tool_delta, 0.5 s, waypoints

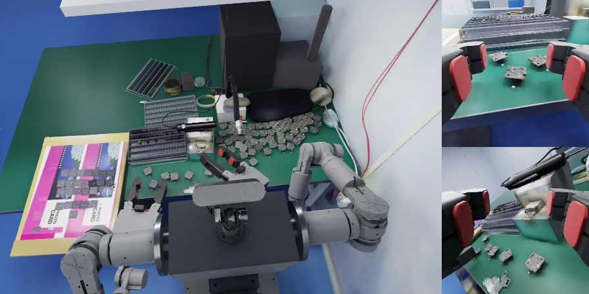R -69 1125 609, -71 9 70, 64 51 58, 106. L -374 1225 510, 8 25 97, 99 6 -10, 106. Camera 1284, -2 87 50, 100 2 0

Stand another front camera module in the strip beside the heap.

R453450513548485467499 L500500500
